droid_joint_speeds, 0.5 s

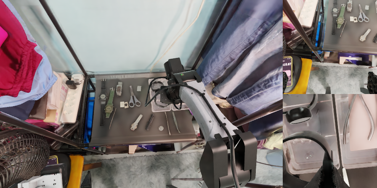R joints 6 114 92 -57 2 15, 420 -149 75, 18 -1 -98, -16 -99 -2, 9. L joints -10 40 76 -83 -7 -8, 149 185 300, 69 0 -73, 0 -100 0, 94. Camera 152 8 754, 41 -5 -91, -11 -99 0

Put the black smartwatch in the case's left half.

[0.01, 0.18, 0.08, -0.02, 0.00, 0.01, 1.00, 0.00, 0.00, 0.00, 0.00, 0.00, 0.00, 0.00]
